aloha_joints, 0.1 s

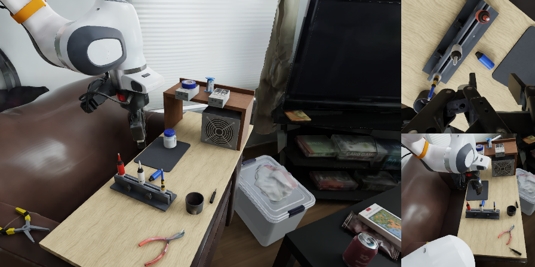R joints 36 13 -39 -140 16 153 41, 499 -53 385, 6 -4 -100, 85 53 3, 45. Camera 45 -392 744, 81 29 -52, 36 -93 4
[0.628, 0.231, -0.688, -2.446, 0.280, 2.662, 0.720, 0.51]

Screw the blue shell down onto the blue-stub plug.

[0.533, 0.292, -0.601, -2.415, 0.327, 2.727, 0.428, 0.51]
